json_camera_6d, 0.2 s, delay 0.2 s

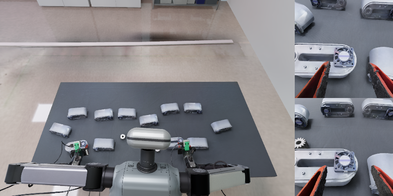R 260 337 1232, -5 -44 90, 100 -7 3, 57. L -461 349 1201, -12 -30 95, 99 -14 8, 57. Camera 1303, 2 -57 -82
{"right": {"position": [0.260, 0.337, 1.232], "rotation": [-0.048, -0.895, -0.444, 0.997, -0.067, 0.027], "gripper": 0.057}, "left": {"position": [-0.461, 0.349, 1.201], "rotation": [-0.112, -0.943, -0.313, 0.987, -0.143, 0.078], "gripper": 0.057}}

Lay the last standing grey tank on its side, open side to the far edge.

{"right": {"position": [0.253, 0.333, 1.232], "rotation": [-0.052, -0.895, -0.444, 0.997, -0.073, 0.032], "gripper": 0.058}, "left": {"position": [-0.467, 0.348, 1.202], "rotation": [-0.126, -0.945, -0.303, 0.984, -0.158, 0.084], "gripper": 0.058}}
